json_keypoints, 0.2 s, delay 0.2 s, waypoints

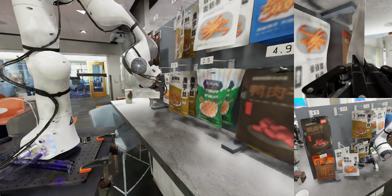R 456 275 198, 29 87 -39, -94 33 2, 7. Camera 316 -531 291, 13 97 -19, 99 -14 -3
{"arm": {"points": [420.4, 170.1, 245.4, 468.5, 270.2, 198.1, 442.8, 279.2, 198.8]}}

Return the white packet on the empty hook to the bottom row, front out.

{"arm": {"points": [440.9, 178.4, 247.3, 490.5, 279.0, 202.5, 465.0, 287.9, 202.5]}}
